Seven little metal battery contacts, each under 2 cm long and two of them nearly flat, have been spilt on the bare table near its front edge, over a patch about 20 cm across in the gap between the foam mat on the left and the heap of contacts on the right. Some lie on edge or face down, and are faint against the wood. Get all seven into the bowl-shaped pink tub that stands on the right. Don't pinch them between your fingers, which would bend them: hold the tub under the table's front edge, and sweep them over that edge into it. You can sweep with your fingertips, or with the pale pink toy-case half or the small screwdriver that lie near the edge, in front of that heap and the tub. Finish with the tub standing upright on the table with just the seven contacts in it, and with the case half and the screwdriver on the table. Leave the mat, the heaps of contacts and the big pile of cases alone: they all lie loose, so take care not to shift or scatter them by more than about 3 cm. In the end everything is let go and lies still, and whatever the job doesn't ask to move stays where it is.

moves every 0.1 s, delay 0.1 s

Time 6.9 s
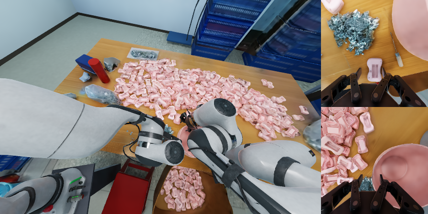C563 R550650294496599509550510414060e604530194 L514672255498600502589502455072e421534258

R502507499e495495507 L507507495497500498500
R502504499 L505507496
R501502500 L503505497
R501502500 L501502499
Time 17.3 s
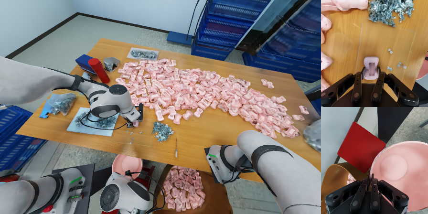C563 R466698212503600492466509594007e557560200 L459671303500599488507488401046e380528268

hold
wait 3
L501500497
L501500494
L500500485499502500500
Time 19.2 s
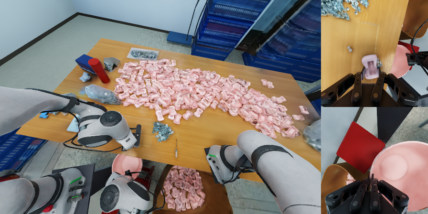C563 R466698212503600492466508594007e557560200 L457672268500599486501486401046e385519254

L499497480502503500500
L501497484502506499500
L503497490501506499500
L505497491501506499500
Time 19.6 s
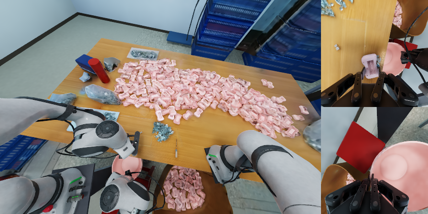C563 R466698212503600492466508594007e557560200 L455673260498599487498487401046e386516249

L506497492501507499500
L506496493501507498500
L506496495501507498500
L505496496501506498500
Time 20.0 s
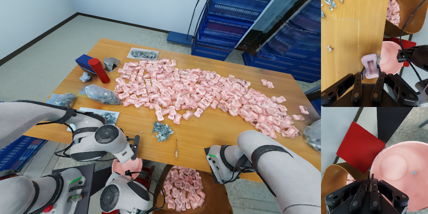C563 R466698212503600492466508594007e557560200 L455673256497599487494487401046e386516248

L506496496501506498500
L507496497501506498500
L507496498501506498500e498500501
L507497500501505498500e498501502
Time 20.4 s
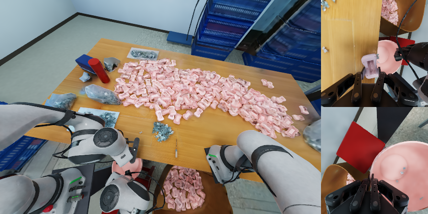C563 R466698213503600492466508594007e557560200 L454673254496599487490487401046e386516247

L508497502501505498500
L508496503501504498500
L509496504501504498500
L509496504501504498500
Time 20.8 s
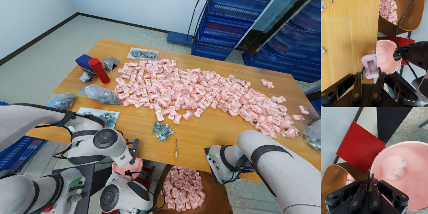C563 R466698213503600492466508594007e557560200 L454673253496599487489487402046e386515247

L508496504501504498500
L508496504501503498500
L508496504
L507497503
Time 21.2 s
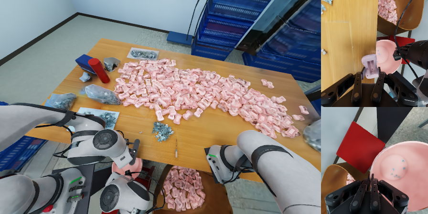C563 R466698213503600492466508594007e557560200 L455672253497599488486488402046e386515247

L504498502
L502500500
L501500498
L501500498
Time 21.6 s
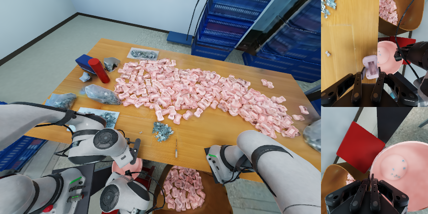C563 R466698212503600492466508594007e557560200 L456672254497599489485489402046e386515247

L501500498
L501500498
L501500498
L501500498
L500500498
L500500498
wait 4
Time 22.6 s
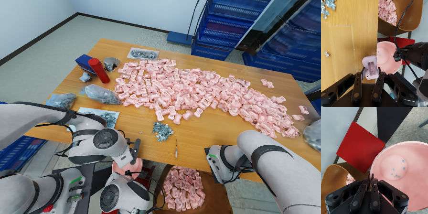C563 R466698212503600492466508594007e557560200 L456672254498599488485488402046e386516247

hold
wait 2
L501502500502500500512
L503504501505500499512
L504506502507500499512
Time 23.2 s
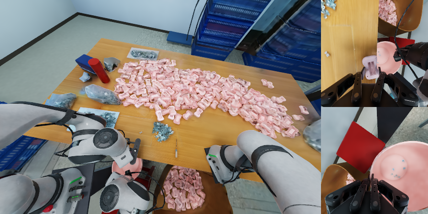C563 R466698212503600492466508594007e557560200 L456672254498599488485488402053e386516248

L506507503510499498500
L503506503509499499500
L500503505508499500500
L498500508508499501500
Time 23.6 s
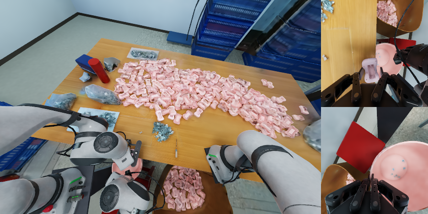C563 R466698212503600492466508594007e557560200 L459674252500599490484490402059e388516248

L497499510507498500500
L496499510507498500500
L497499510507498500500
L495500509506499501500
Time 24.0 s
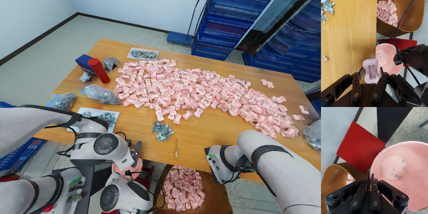C563 R466698212503600492466508594007e557560200 L459674252500600491485492402059e390516247

L495500508505499501500
L497500506504500501500
L498500504
hold
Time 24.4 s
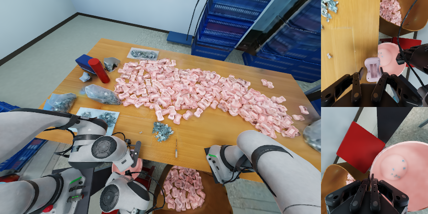C563 R466698212503600492466508594007e557560200 L458674254500600496485496401059e392515243

hold
hold
L501500498
L501500497
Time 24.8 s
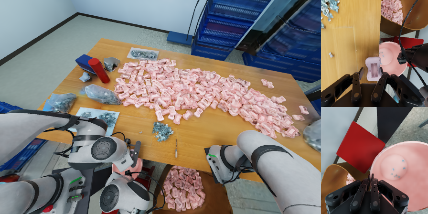C563 R466698212503600492466508594007e557560200 L458673255499600498485498401059e392514241

L501500497
L501500497
L501500497
L501500497
L502500497
L502500497
L502500497
L502500498
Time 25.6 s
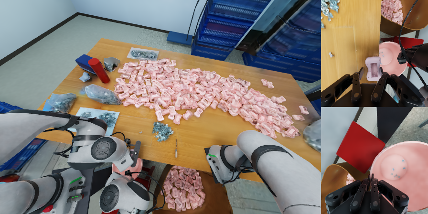C563 R466698212503600492466508594007e557560200 L458673255499600498485498401059e392514241

L501500498
hold
hold
hold
